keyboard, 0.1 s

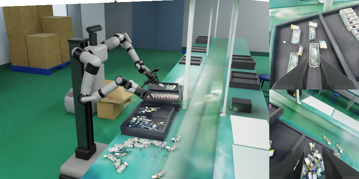R 121 655 1594, 86 52 -3, 12 -25 -96, 41. L 207 716 2117, 69 65 -31, -43 3 -90, 23. Camera 875, 0 34 94, 100 0 0

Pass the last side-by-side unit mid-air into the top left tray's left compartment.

L> x10
